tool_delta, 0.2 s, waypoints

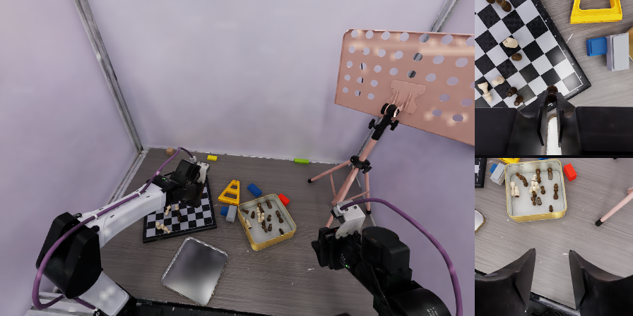R 241 561 251, -22 52 82, 97 0 25, 45. L -135 699 466, 21 80 56, 94 -1 -33, 11. Camera 828, 2 71 71, 100 -3 0

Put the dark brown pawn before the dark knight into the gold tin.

R500500500500500500501 L511536511499498502489
